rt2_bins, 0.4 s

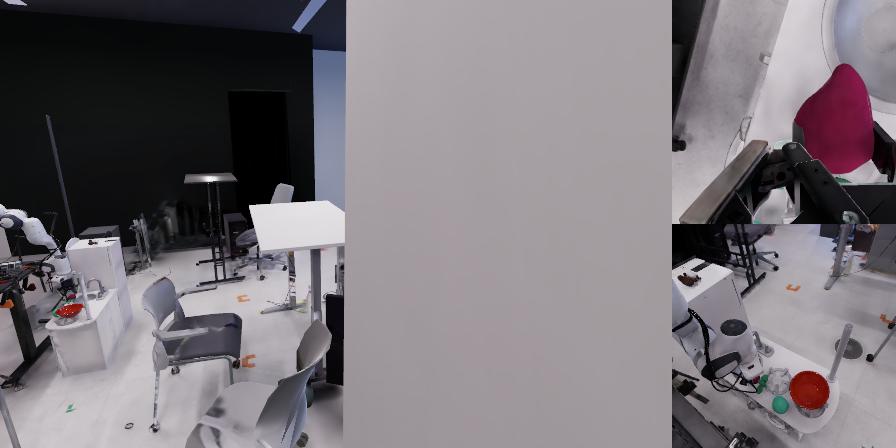R 539 92 64, -1 7 -100, 92 40 2, 48. Camera 1980 -2633 1281, 22 94 -26, 97 -23 0

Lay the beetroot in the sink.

0 135 152 128 126 127 188 230
